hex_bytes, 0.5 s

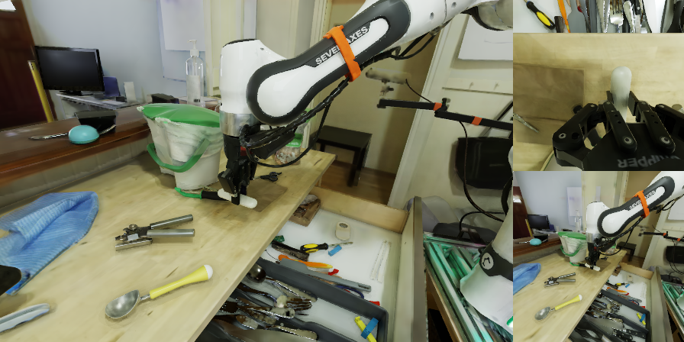R -30 339 542, 0 100 0, -50 0 -86, 29. Camera 413, 2 44 90, 100 -4 0

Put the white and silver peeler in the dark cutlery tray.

ACE7ED7F87FF7F17E9FFB
